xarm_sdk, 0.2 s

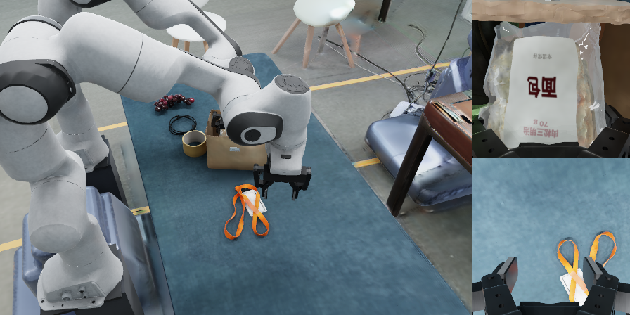R 499 -309 241, 0 0 -100, -93 37 0, 60. L 496 109 97, -1 28 -96, -95 29 10, 80. Camera 207 -906 1020, 20 68 -70, 96 -29 0
right.set_servo_cartesian([499.2, -308.6, 241.0, 179.9, -0.3, -111.5])
right.set_gripper_position(596)
left.set_servo_cartesian([495.8, 108.7, 97.4, 174.1, 15.3, -108.6])
left.set_gripper_position(800)

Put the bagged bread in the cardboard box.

right.set_servo_cartesian([499.3, -308.6, 241.1, 179.9, -0.3, -111.5])
right.set_gripper_position(599)
left.set_servo_cartesian([497.0, 110.2, 88.7, 174.3, 15.5, -108.5])
